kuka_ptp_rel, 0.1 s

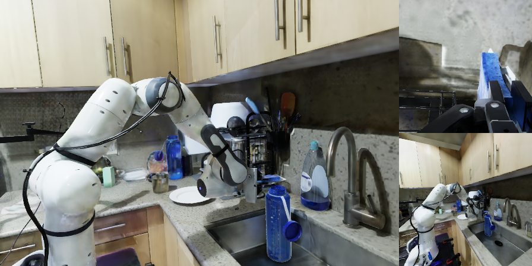R joints 19 38 -3 -106 -165 132 76, 781 183 93, 99 9 -14, -13 -10 -99, 10. Camera 35 -666 460, 45 89 -12, 89 -46 -6

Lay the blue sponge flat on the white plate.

PTP_REL {A1 0.20, A2 0.00, A3 -0.20, A4 -0.03, A5 0.04, A6 0.00, A7 0.10}
GRIP(0.0)
